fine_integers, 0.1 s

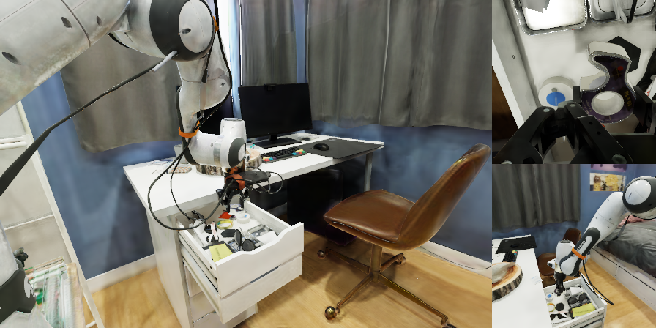R 591 317 -43, 5 16 -99, -98 19 -2, 48. Camera 138 -388 369, 57 77 -28, 79 -61 -6
59081,31691,-4285,-19052,23091,1361,4822

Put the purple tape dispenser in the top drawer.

60890,32564,-8202,-19109,22678,998,2876
